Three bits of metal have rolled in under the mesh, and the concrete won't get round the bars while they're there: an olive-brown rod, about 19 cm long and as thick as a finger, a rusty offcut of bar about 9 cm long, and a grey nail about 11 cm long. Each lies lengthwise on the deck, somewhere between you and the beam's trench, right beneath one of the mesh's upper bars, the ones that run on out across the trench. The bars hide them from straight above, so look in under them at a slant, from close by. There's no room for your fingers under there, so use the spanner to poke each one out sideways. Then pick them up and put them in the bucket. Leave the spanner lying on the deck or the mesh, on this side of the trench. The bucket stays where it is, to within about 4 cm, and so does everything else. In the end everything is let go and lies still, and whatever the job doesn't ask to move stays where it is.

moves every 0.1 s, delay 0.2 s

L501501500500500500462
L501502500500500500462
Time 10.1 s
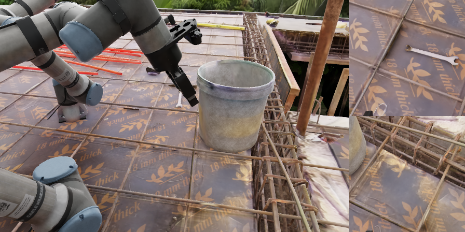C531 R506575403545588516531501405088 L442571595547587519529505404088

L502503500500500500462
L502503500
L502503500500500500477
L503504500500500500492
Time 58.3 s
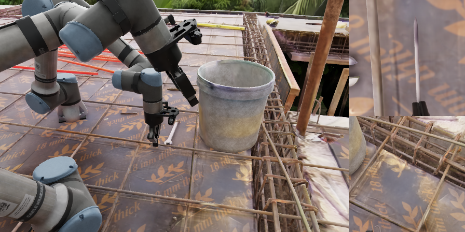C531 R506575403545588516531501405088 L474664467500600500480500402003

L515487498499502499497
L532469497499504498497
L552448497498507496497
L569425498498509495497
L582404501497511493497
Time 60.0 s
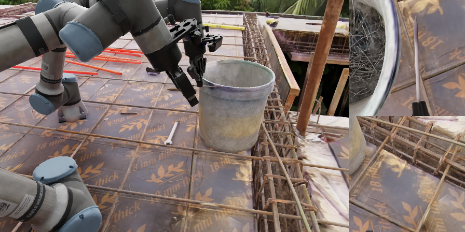C531 R506575403545588516531501405088 L520591475518598494453504412003

L507430521501507495497
L504454514501505497497
L501473508500503498497
L500486504
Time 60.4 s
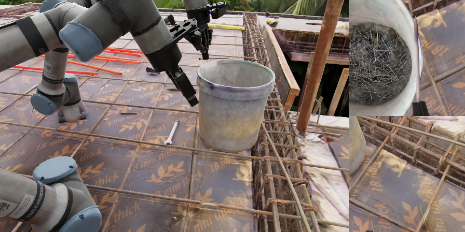C531 R506575403545588516531501405088 L524570481523597494447507416003

L500493502
L500496501
L499496500
L499497500
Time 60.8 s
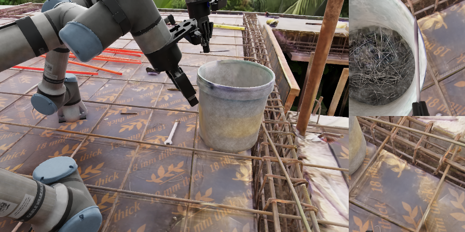C531 R506575403545588516531501405088 L524568482524597493446507416003

L499498500
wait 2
L512522507501496502497
L539583525501487509497
L566662552501475518497
L561654549501477517497
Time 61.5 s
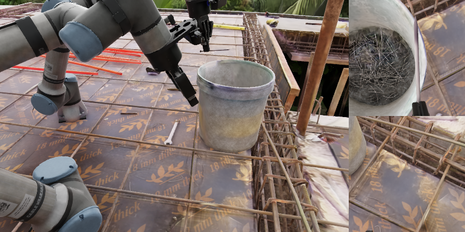C531 R506575403545588516531501405088 L525569483524597494447507415003

L546623540501482513497
L542658555501477517497
L529623543501482513497
L521598535501486510497
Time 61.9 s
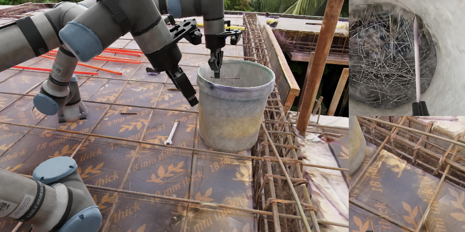C531 R506575403545588516531501405088 L539604494511599497463502407003

L517625546502482513497
L511597535501486510497
L508602538501485511497
L504575527501489508497
